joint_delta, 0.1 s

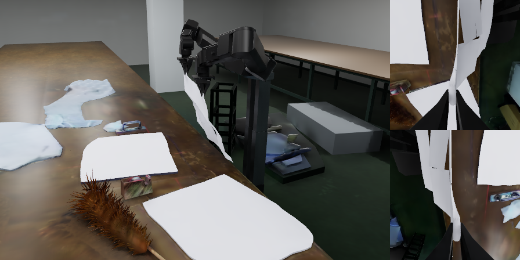R joints -135 61 123 -133 -105 20 80, 361 -227 392, 4 0 -100, 99 -9 4, 9. L joints 123 -44 -119 127 99 -21 -71, 398 159 360, 2 -1 -100, -99 10 -2, 8. Torso joints 0. Base. Camera 984 1736 787, -31 -89 -34, -95 33 0

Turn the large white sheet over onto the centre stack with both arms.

R500500500500500500500496 L500500500500500500500495 B500500500
